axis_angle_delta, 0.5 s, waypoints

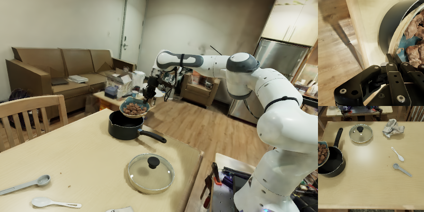R 636 -373 163, 9 34 -94, 28 89 35, 5. Camera 287 525 572, 25 -88 -40, -92 -35 20

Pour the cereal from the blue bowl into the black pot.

position: 0.1 0.2 0.1; rotation: -0.69 -0.57 -0.45 0.6; gripper: 0.0
